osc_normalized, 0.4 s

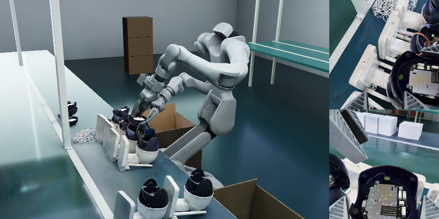R 502 32 198, 82 41 -40, 48 -87 9, 95. L 540 103 255, 39 -35 -85, -83 -53 -17, 44. Camera 974 1677 875, -33 -88 -34, -94 35 0

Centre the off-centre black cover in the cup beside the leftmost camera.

[0.044, 0.010, -0.116, -0.007, 0.009, -0.005, -0.47, 0.164, 0.167, -0.039, 0.339, 0.154, -0.341, 0.02]
